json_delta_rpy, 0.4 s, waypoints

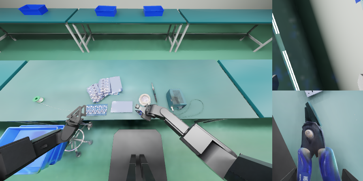R 380 -41 50, 13 29 -95, 92 -39 1, 50. L 383 369 199, 89 -35 28, 39 31 -87, 89. Base. Camera 220 26 702, 50 -1 -87, 0 -100 1

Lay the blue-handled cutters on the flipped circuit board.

{"right": {"position": {"x": 53.3, "y": 123.1, "z": 7.2}, "rotation": {"roll": 1.4, "pitch": 0.2, "yaw": 16.2}, "grip": 0.07}, "left": {"position": {"x": 0.1, "y": 0.2, "z": 0.2}, "rotation": {"roll": -0.1, "pitch": 0.0, "yaw": 0.1}, "grip": 0.90}, "base": {"forward": -0.1, "left": -0.1, "turn_left": 0.0}}
